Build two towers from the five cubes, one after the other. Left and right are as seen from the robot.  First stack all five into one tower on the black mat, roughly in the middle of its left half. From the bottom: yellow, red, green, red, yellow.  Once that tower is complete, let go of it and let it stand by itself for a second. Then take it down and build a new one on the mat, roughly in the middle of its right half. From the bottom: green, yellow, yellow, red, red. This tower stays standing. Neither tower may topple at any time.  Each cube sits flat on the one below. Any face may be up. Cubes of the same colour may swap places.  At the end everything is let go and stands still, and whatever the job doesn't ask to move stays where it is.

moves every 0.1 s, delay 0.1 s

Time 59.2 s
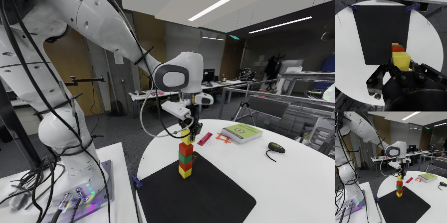C521 R519577356501600502448498585050e411463335

R491504500
R491504500498501501490
R491503500
R493501499
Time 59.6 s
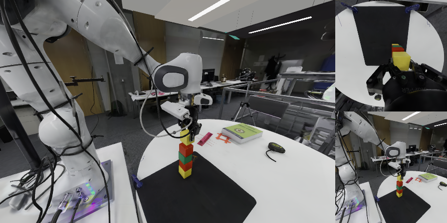C521 R518578357500600501448499586050e411463335

R496499498
R498498498
R499498498
hold
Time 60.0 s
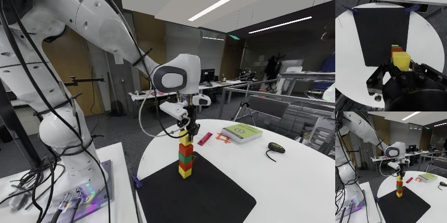C521 R517579356500600500449500586050e410463335

hold
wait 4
R502505499
R504509499
R505511499
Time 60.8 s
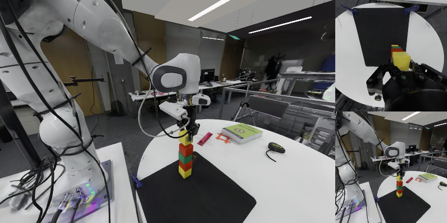C521 R516578356500600501449499586050e410463334

R505513500
R505511500499499500518
R505509501500499500518
R505506501500499500537
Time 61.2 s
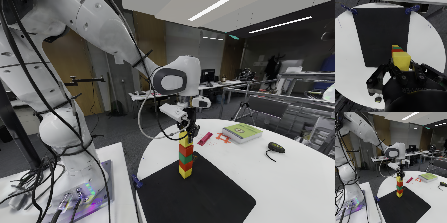C521 R516581356500600500449500586053e411463335

R505504501500499500531
R505494500500499500522
R505484500500499500512
R505473500
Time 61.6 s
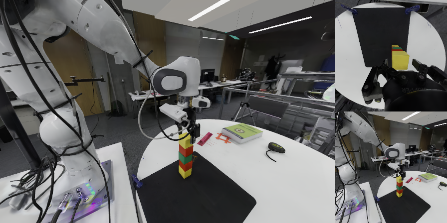C521 R517580356500600500449500586085e411463335

R502464500
R499463500
R497465500
R496476500
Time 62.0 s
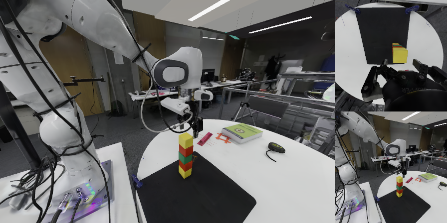C521 R518573356501600501448500586087e409462333

R496485500
R496492500
R496495500
R496495500
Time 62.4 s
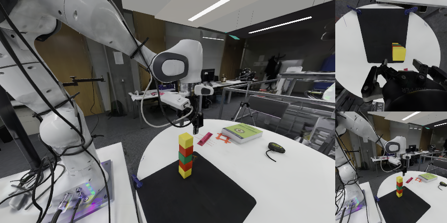C521 R518569356502600502448499585087e407462332

R496495499
R498496499
R499497499
R500498498
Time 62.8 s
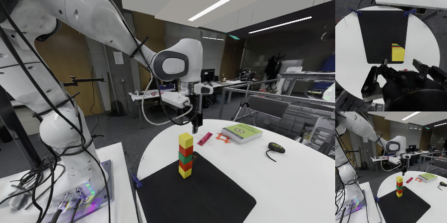C521 R517568356500600500448500585087e407462332

R500500498
hold
hold
hold
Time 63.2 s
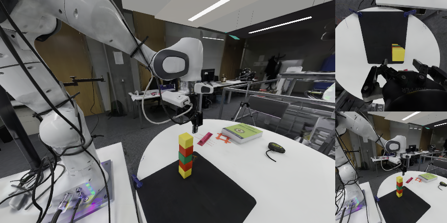C521 R517568356500600500448500586087e406462332

hold
hold
hold
hold
hold
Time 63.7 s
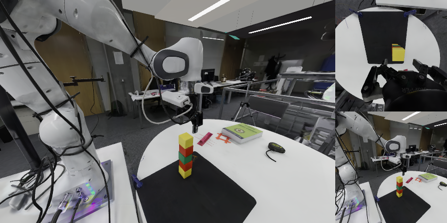C521 R517568356500600500448500586087e406462332

hold
hold
hold
hold
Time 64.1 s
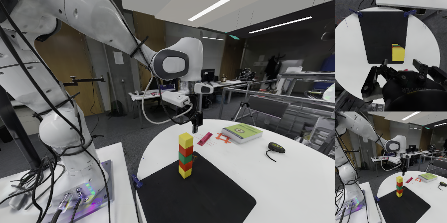C521 R517568356500600500448500586087e406462332

hold
hold
hold
hold
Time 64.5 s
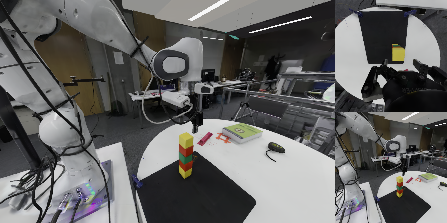C521 R517568356499600500448500586087e407462332

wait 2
R499508498
R497516497
R497530497
R500540498
R502536499
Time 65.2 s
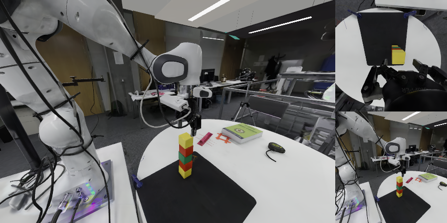C521 R516572355498600499448500586087e407462333

R503529499501500498492
R505521500502499498492
R505513501503499498480
R505507502503499498487
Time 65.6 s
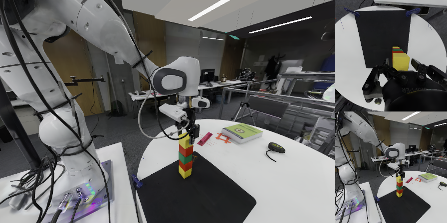C521 R515581355499600497448502586078e411463335

R504503503503499499478
R504500503503499499488
R504499503504499499473
R504499503504499499483
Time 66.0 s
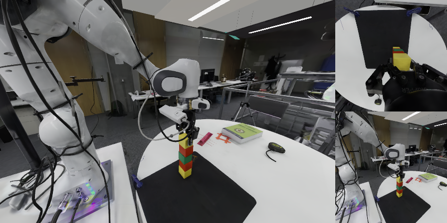C521 R515582354499600497448502586055e412463336

R504499503503500499460
R503498503503500499460
R505487502502500499460
R506476501502500499460
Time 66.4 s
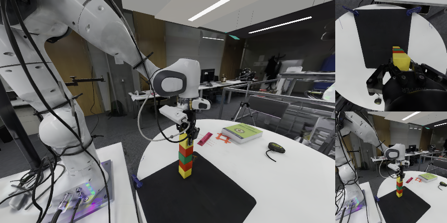C521 R516582354499600499448501586050e411463336

R515469493
R521466484
R521469481
R525482477
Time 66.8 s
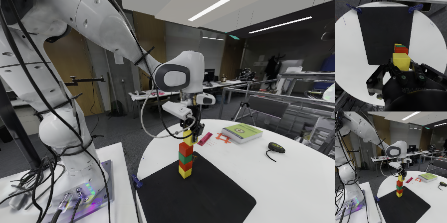C521 R521576352502600500448501586050e412463335

R529494474
R533504472499499503490
R535514471498499503490
R537521472498499503490
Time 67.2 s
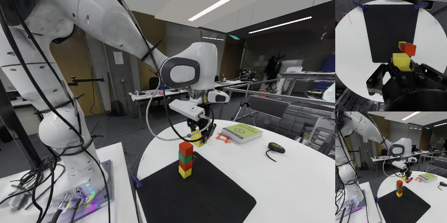C521 R529573344502600502448500586050e416463337

R537524474498500503490
R536530476
R534535478
R531538481
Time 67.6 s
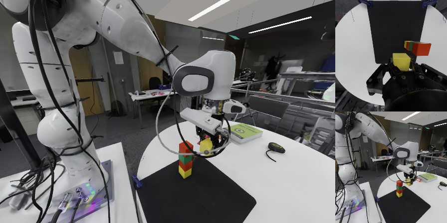C521 R537581337500600502448498586050e427466344

R527542484
R523545487
R520545491
R517547494
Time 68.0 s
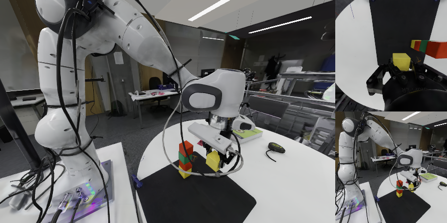C521 R542593332500600501448499586050e439472350

R514547497
R512547498
R510547499
R509544500
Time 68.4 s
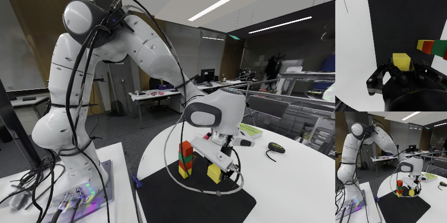C521 R544608331499600500448500586050e448478354

R509540501
R509533502
R509521502
R508516502
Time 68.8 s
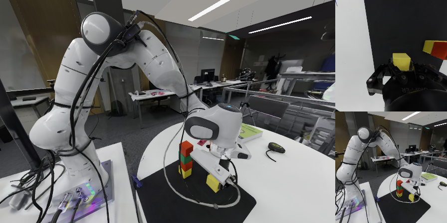C521 R544620330499600499448500586050e454483356

R508513503
R507513503
R507512503
R507512503
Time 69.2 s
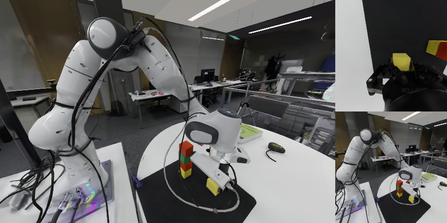C521 R545624330499600499448500585050e457486356

R507511503
R507511503
R507511503
R506508504
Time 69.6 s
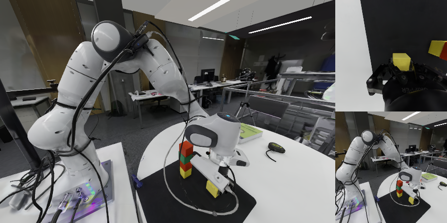C521 R545627330499600499448500585050e458487357

R506505504
R506502504
R507500504
R507500503
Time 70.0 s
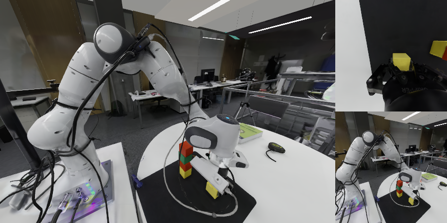C521 R545629330499600499448500585050e459488357

R505500503
R503501501
hold
hold
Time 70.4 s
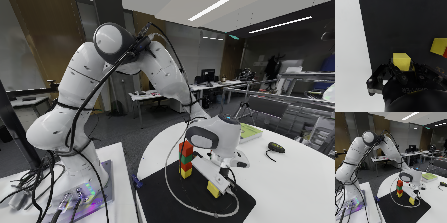C521 R546629331499600500448500586050e460489356

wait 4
R501504500
R502508500
R502511500
R502512499
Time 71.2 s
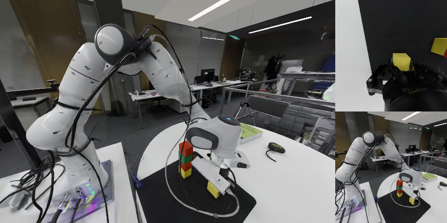C521 R546630331500600500448499586050e460489356

R502509499500499500518
R501506499500499500518
R501502500500500500537
R501499500500500500531
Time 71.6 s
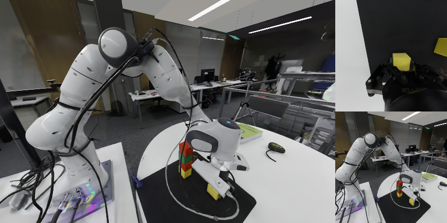C521 R547633331499600500448500585060e462491356

R500486500500500500522
R500474500500500500512
R498452500
R495433500
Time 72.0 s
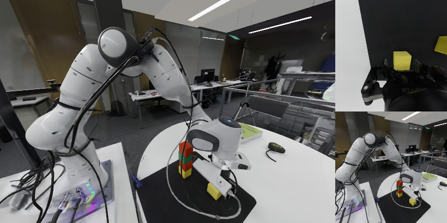C521 R549630330501600500448500585087e461490356

R490419501
R485412503500501503500
R478412506500502504500
R472415509500502504500
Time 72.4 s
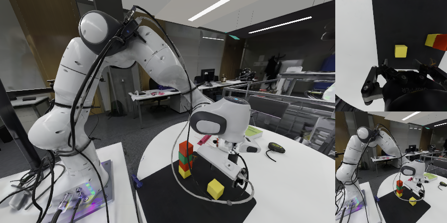C521 R552609330503600500446501584087e452481354

R461422516500502504500
R452429522499502504500
R444449527499502504500
R440466530500502504500
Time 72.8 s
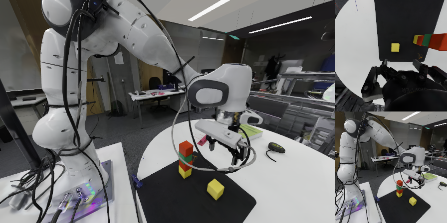C521 R548586335503600500446501584087e438471349

R439479529500502504500
R449489520500502504500
R449495520499501503500
R450499520499501503500
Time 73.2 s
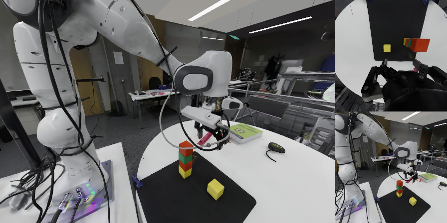C521 R537578344503600501446500584087e425466344

R450501522499501503500
R454501521
R464500514
R469503510
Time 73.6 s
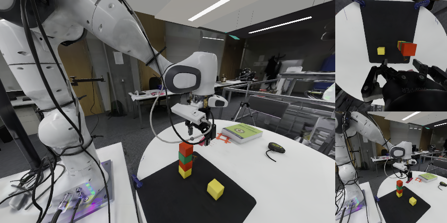C521 R528578350501600502446499584087e418464340

R473506507
R475508506
R478509506
R480508505
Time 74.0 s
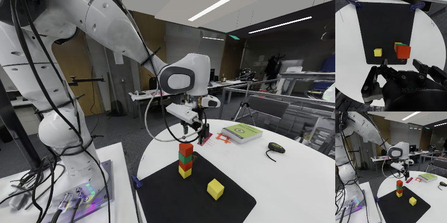C521 R523579353500600502446498584087e415463338

R481507505
R482506505
R482506505
R483505503
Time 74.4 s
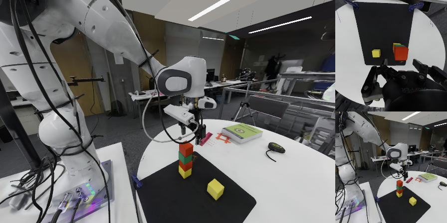C521 R521581355500600502446498584087e414463338

R485504501
R487502500
R488501499
R488501499
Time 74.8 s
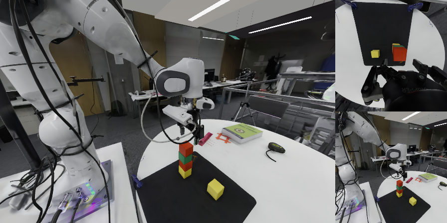C521 R519582356500600502446498584087e414463337

R490501500
R493501500
R496500499
hold
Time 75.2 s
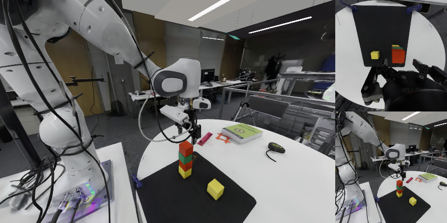C521 R517582356500600501446499584087e412463336

R501500498
R502501499
R502501499
R502501500
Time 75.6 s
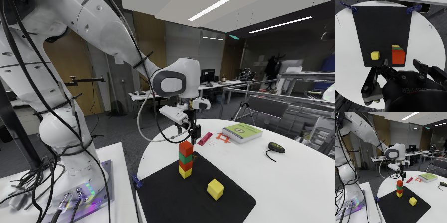C521 R516582356500600501447499585087e411463335

R502501500
R502501500
R502501500
R502501499
R502501499
R503509500
R504517501
R503529502
R501538502
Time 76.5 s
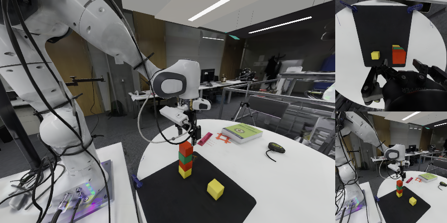C521 R517584355501600500447500585087e413463336

R500536503501499501492
R500530502501499501492
R500519502501499501480
R500510503502499501487
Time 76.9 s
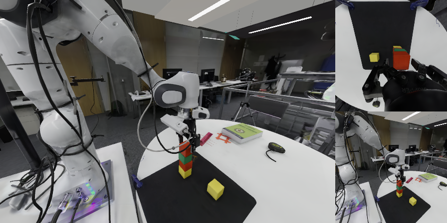C521 R517593355500600498447502585078e418464341

R499504503503499501478
R499501503503499501488
R499499503503499500473
R499499503503499500483
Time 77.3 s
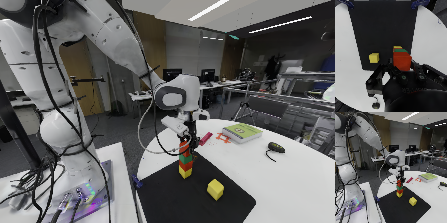C521 R517595355500600498447502585055e420464342

R499498503502499500460
R499498503502499500460
R496487499502500500460
R493476496502500500460
